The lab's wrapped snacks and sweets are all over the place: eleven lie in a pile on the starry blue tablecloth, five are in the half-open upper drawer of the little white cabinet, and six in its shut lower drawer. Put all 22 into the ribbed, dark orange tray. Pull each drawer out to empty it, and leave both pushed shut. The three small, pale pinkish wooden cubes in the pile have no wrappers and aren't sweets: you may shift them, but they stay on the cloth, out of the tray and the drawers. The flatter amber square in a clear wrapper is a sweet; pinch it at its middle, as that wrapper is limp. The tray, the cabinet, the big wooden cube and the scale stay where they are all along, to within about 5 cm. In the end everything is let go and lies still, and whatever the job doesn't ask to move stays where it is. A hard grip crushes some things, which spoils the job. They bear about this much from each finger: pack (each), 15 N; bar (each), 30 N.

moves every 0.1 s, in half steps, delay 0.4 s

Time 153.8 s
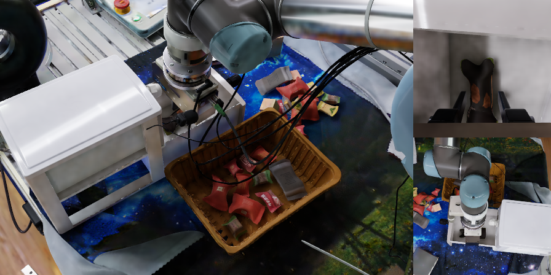C553 R488675401493599510437488577043

R498500500500498500490
R500500500500500500490
R500500500500500500490
R500500500500500500490
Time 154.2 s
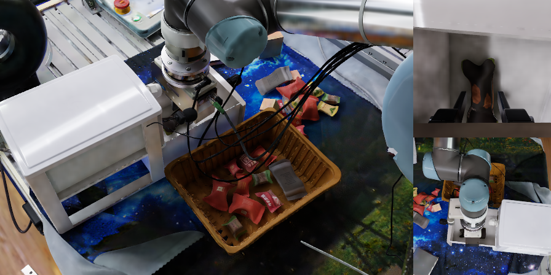C553 R488675401494599508436490576042

R500500500500500500495
R500500500500500500495
R500500500500500500495
R500500500500500500505
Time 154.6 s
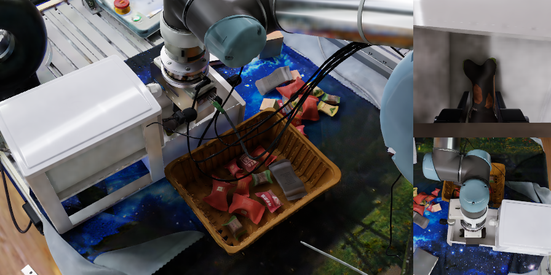C553 R488676401494600508436490576034

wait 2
R504466499
R506434499
R513390502
R517354505
R535320503498500498500
R549298499
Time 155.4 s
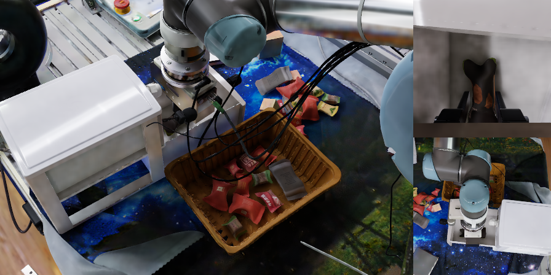C553 R488676401495600508436491576034

R580318462495500497500
R608344426495502497500
R639408377495502497500
R660462339495502495500
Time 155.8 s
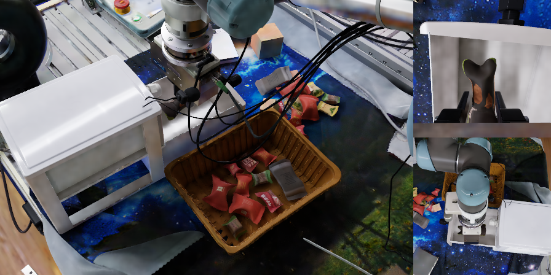C553 R490660402495600507435491576034

R669504319495500495500
R671526310495500495500
R664542318495500495500
R659552323495500497500
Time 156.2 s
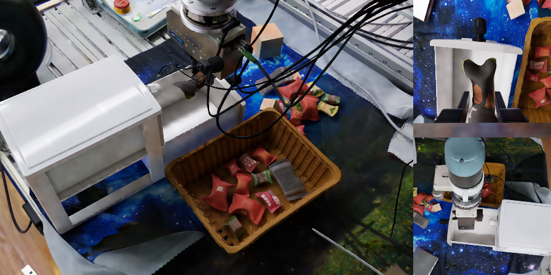C553 R502641394497600506436494576034

R634592352495500497500
R613630376495500497500
R569664424
R534684463
